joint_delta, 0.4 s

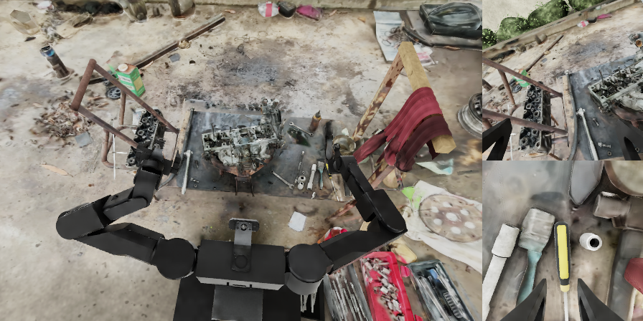R joints -76 60 83 -78 -85 -10 62, 536 -413 64, 35 5 -94, 15 -99 1, 29. L joints 103 -76 -59 140 67 44 -82, 340 310 422, 95 3 -33, -8 -95 -30, 99. Camera -180 -4 1205, 54 4 -84, 9 -100 1

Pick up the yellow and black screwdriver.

R522481508535502519474501
